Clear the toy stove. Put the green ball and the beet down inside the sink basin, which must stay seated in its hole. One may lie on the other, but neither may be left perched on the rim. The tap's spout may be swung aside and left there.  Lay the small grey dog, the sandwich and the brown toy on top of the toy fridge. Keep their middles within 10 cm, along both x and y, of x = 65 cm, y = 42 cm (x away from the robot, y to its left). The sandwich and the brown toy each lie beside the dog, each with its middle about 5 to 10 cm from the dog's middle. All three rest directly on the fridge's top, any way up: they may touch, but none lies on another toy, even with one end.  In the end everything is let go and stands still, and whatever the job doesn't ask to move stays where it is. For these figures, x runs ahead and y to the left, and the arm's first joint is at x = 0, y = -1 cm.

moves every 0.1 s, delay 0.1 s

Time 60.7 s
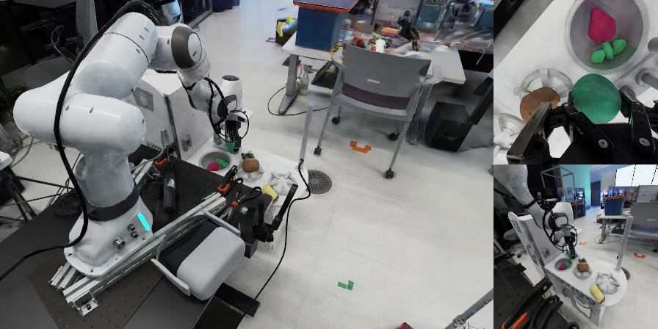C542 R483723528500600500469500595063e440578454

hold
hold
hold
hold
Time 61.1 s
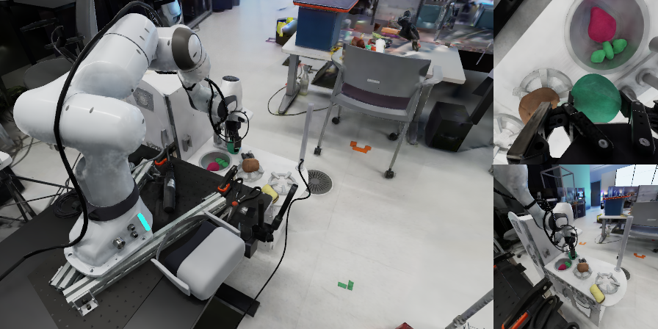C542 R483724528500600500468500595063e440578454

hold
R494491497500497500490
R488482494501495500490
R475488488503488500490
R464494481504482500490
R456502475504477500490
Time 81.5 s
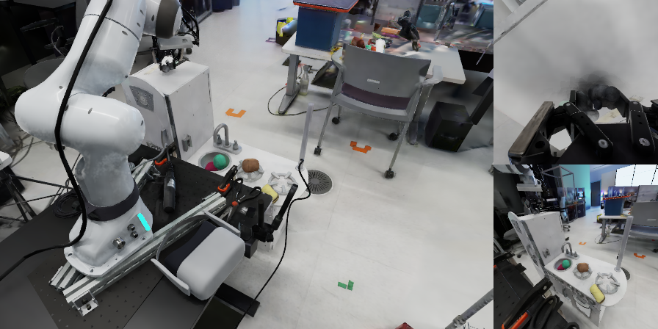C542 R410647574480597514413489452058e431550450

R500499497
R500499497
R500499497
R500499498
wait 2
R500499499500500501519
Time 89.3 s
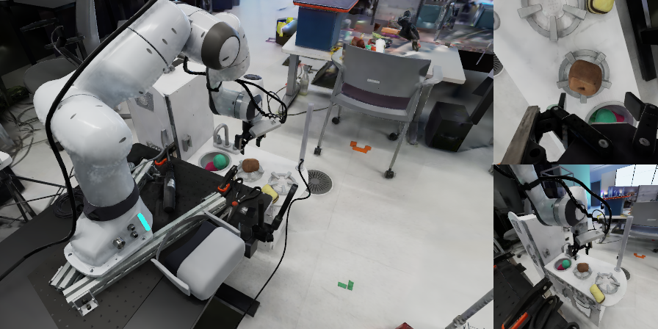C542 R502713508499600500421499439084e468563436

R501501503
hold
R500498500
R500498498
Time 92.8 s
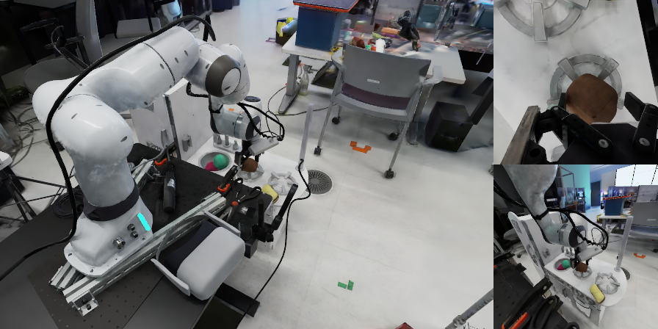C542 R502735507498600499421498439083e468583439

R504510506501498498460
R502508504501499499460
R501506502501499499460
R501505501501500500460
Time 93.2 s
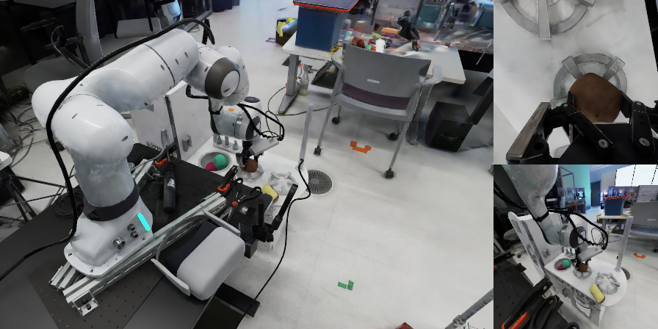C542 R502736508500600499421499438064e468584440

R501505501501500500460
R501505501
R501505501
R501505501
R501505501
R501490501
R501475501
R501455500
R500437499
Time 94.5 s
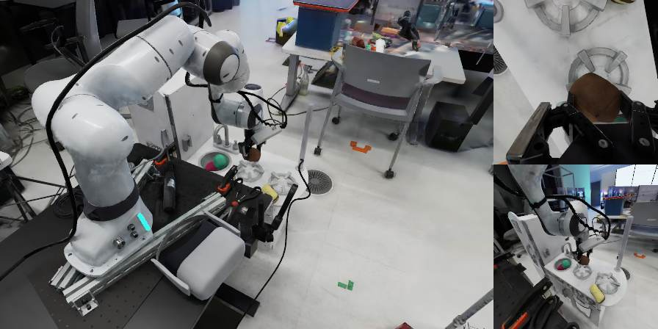C542 R506723512503600502422503437064e467574439

R489490485497501503490
R491490487498501503490
R493490489498501502490
R493492491
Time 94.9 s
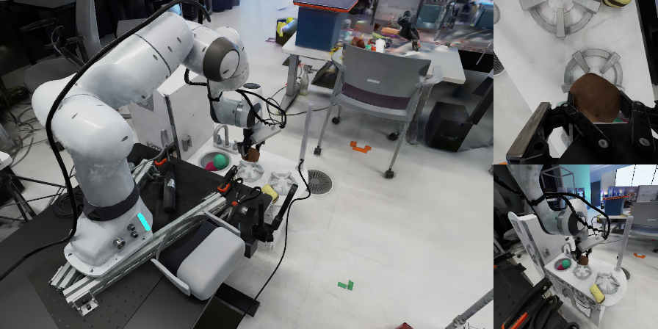C542 R504721510502600501422502437064e467572439

R494495494
R495498497
R498501499
R500503500
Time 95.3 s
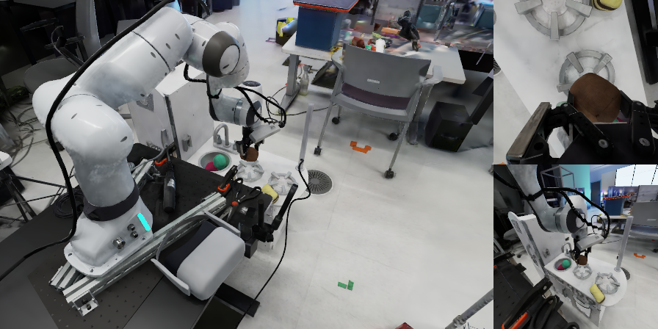C542 R502719508500600500422500437064e468568438

R501503501
R502503502
R502503502
R502503502
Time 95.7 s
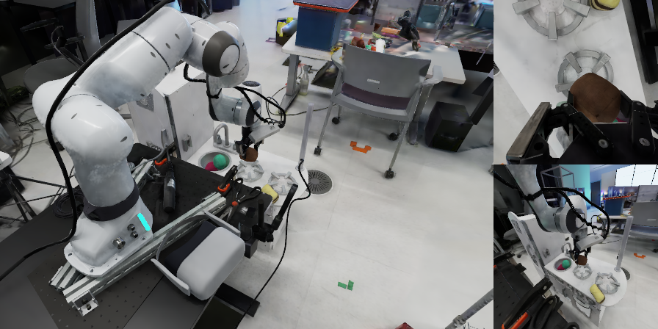C542 R502719508500600500422500438064e468568438

R502502502
R502502502
R502502502
R502502502
R502502502
R502503502
R502502502
R501502501
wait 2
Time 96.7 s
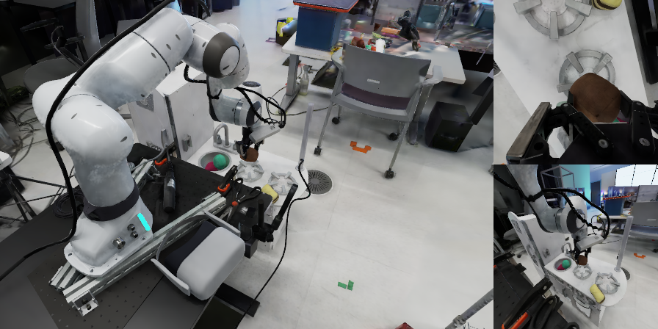C542 R503720508500600500422500438064e468569438

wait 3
R497484501500501500490
R494469502
R484448506500505500490
R473430508499508501490
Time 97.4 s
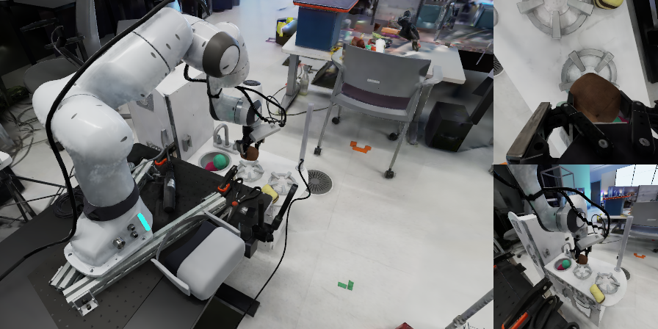C542 R503717510501600501421501439064e467567438

R460421509499510501490
R464438502498508501490
R460441499498508502490
R456442499499510502490
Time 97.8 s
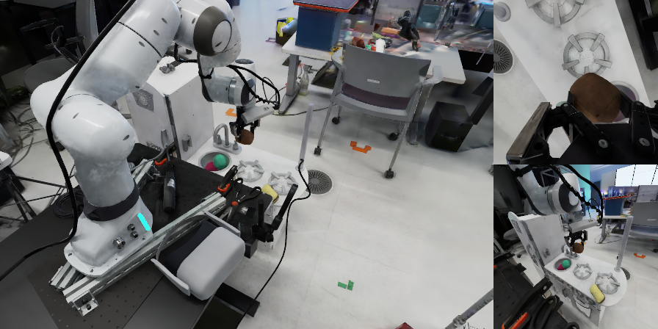C542 R496699517502600501417502445064e462554438

R452438503499511502490
R448432505499512502490
R446428506499512502490
R446427506499512502490
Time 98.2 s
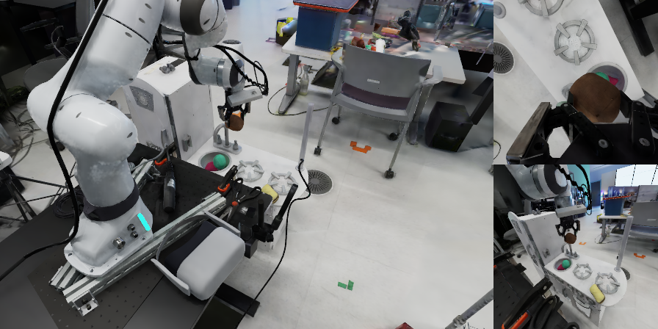C542 R484683522501600501411502454064e454543436

R447428505499513502490
R447431506499513501490
R446435506499513501490
R446441507499512502490
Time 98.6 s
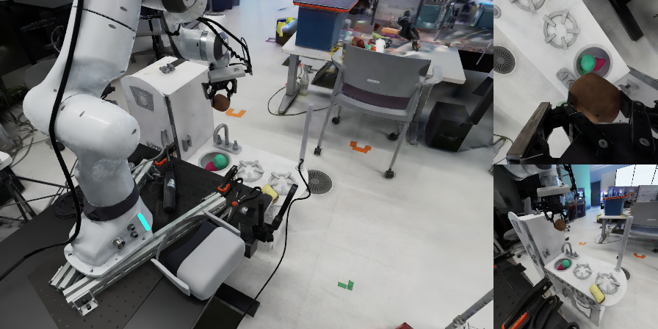C542 R470663529502600501406502465064e444532433

R446446508499511502490
R451454507499510502490
R456460508500509502490
R460466509500509502490
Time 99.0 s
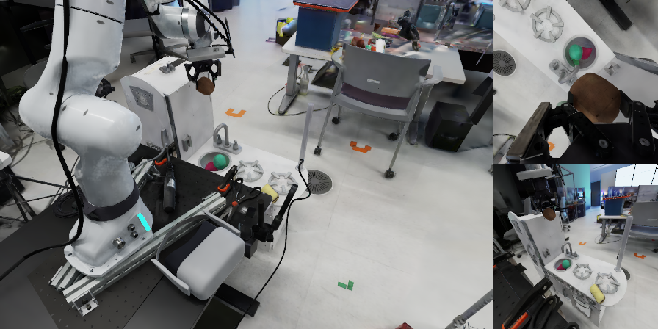C542 R455647534502600500403502475064e436525430

R461469510500508502490
R460471511499508502490
R458472512499508503490
R456474513499508503490
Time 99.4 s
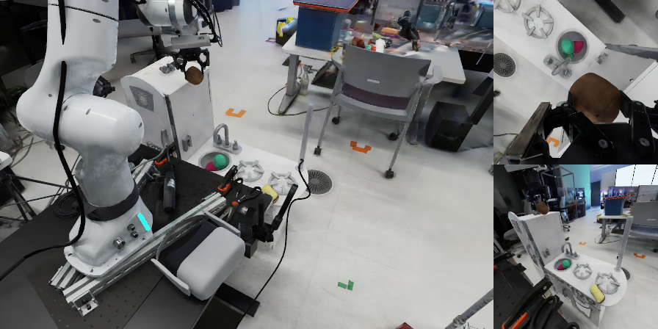C542 R444639539502600500401502483064e432523430

R456475514500508503490
R455478515500508502490
R455480516499507502490
R454484517499507503490
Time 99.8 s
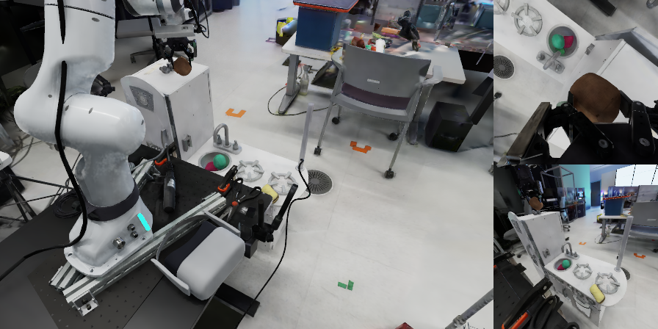C542 R432631544502600501400502491064e427523431

R454487519499507503490
R454492521499507503490
R453494522499507503490
R452499522499506502490
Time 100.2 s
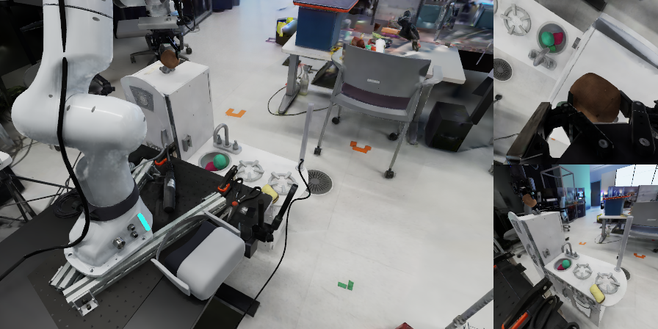C542 R419626549502600501400502498064e423525434

R452502523499505502490
R456513522499503502490
R462522521
R476521515
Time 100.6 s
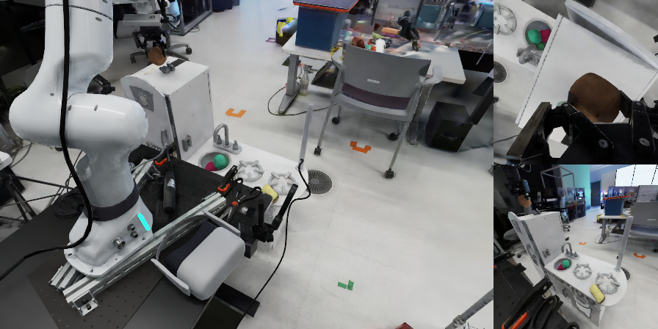C542 R405627555501600501400501503064e419530439

R485525511
R490525509
R492524508
R492520508
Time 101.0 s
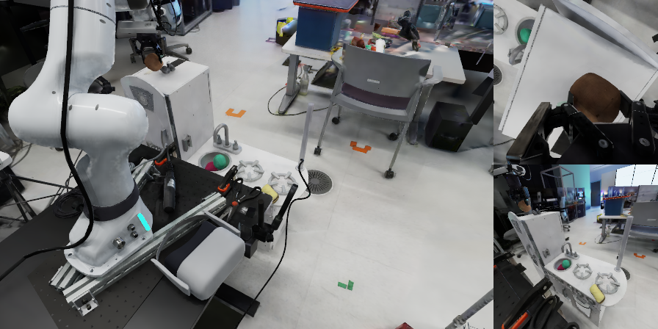C542 R401634557501600499400501503064e417535443

R493517507
R494515507
R495513506
R495512506
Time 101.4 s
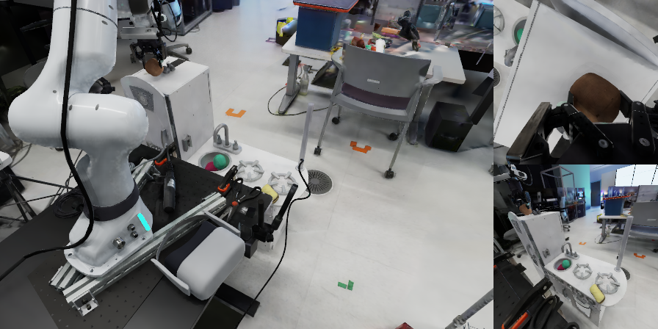C542 R400640558501600498400501503064e417538445

R496511506
R496511505
R496511505
R496509505
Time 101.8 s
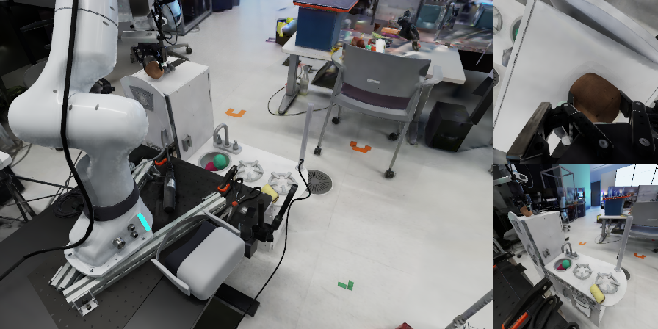C542 R399643558500600498400501503064e417539446

R496507505
R496505505
R496504505
R497505504
R497505504
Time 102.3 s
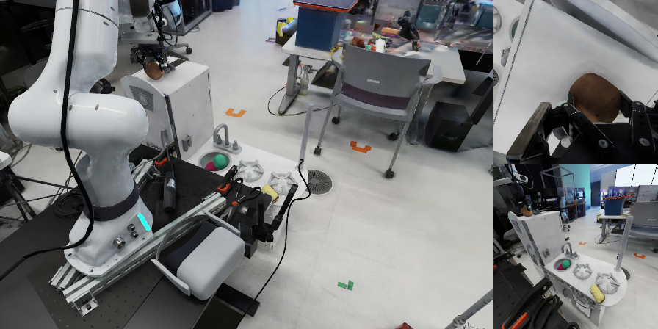C542 R399644558500600498400500503064e417540446

R497504503
R498504502
R499504501
R499504500
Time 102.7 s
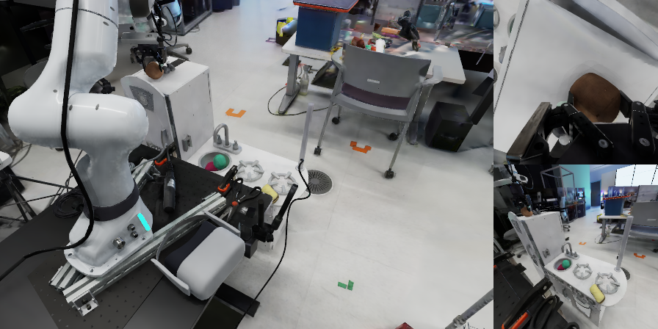C542 R399644559500600500400500503064e417540446

R500504500
R500504499
R500504499500500500520
R500504499500500500520
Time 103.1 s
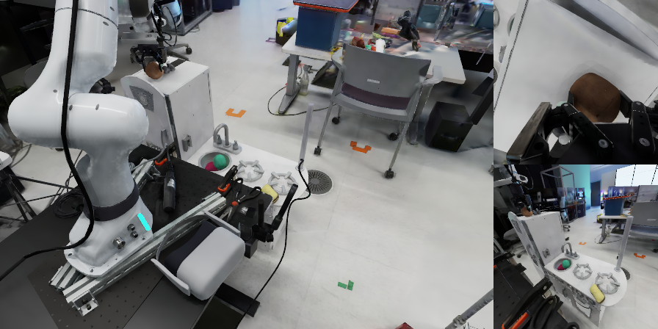C542 R399644559500600500400500503063e416540446

R500504499500500500520
R500503499499500500513
R501498499
R501494500
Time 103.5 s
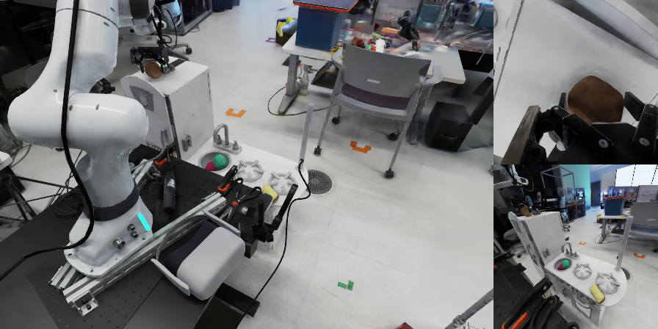C542 R398646559500600500400500503083e416541447

R501493500
R501494499
R501495498
R501496497
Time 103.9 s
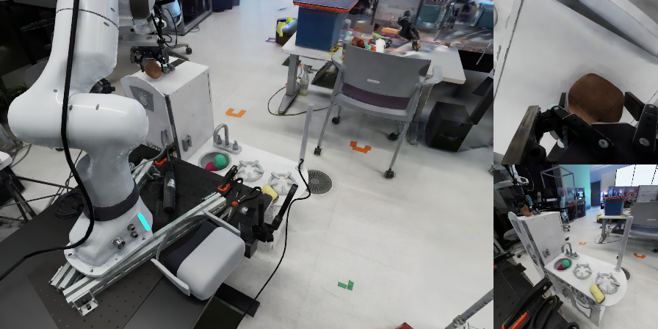C542 R398646560500600500400500503083e416541447

R501497496
R501498496
R501483496
R501467497
